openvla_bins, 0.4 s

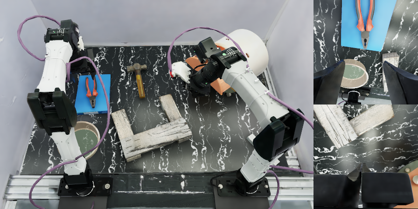R 138 -38 868, -45 36 82, 12 -88 46, 1. L -303 -113 942, -7 25 96, 97 -20 13, 72. Camera 944, 0 -50 -86

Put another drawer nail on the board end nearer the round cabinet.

98 182 170 116 101 77 0 128 128 128 128 128 128 200
